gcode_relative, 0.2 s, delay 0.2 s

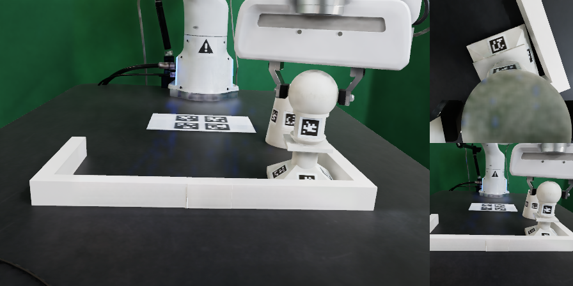R 601 96 127, 1 1 -100, 46 89 1, 60. Camera 1092 -71 212, -95 9 -30, 8 100 5

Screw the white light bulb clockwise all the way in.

G91 G1 X-0.3 Y0.1 Z0.2 A0.0 B0.0 C-1.0 S79.3
